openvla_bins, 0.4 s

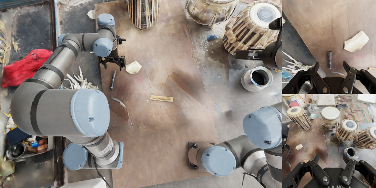R 382 -139 581, 4 -25 97, 100 1 -3, 88. L -162 -147 983, -2 57 82, 99 15 -7, 88. Camera 968, -3 -26 -97

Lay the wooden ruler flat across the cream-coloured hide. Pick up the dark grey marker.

75 118 195 108 127 67 255 128 128 128 128 128 128 255
